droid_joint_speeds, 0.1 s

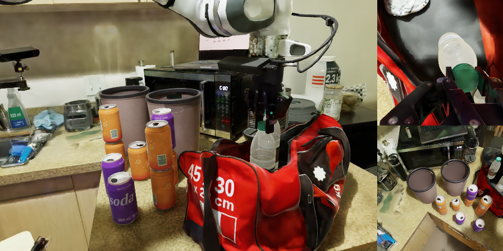R joints -10 19 -7 -94 3 113 -2, 631 -177 214, -1 0 -100, 26 97 0, 33. Camera 95 -487 438, 63 70 -33, 73 -68 -5

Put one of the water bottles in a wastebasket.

[0.00, -0.06, -0.01, 0.28, -0.01, -0.34, 0.01, 0.91]
